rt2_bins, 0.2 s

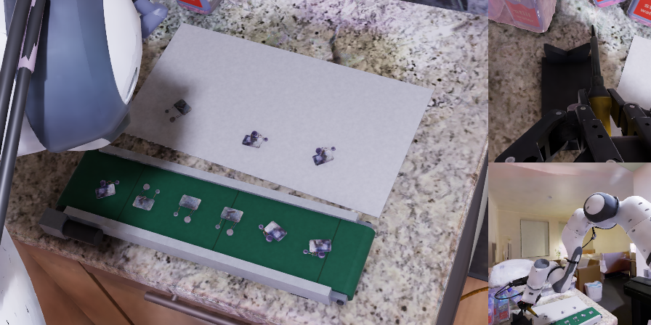R 645 187 97, 54 1 -84, 4 -100 1, 25. Camera 9 -204 863, 51 19 -84, 10 -98 -16

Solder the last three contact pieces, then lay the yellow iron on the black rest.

0 134 138 119 127 128 127 255
